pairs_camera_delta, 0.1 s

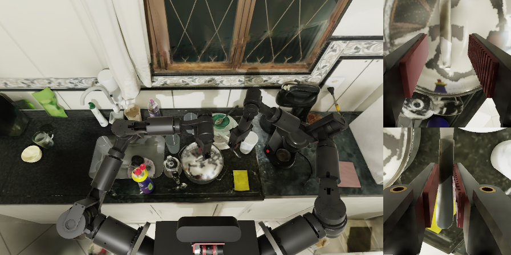R 223 107 1151, -2 48 88, 82 -49 28, 14. L 57 142 1124, 2 52 85, 43 77 -48, 40. Camera 1227, -1 -52 -86

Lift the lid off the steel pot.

R: position x=+0 y=+0 z=+0 grip=-14 | L: position x=-1 y=+4 z=+6 rotation rx=-0.1 ry=-0.1 rz=-0.1 grip=-1
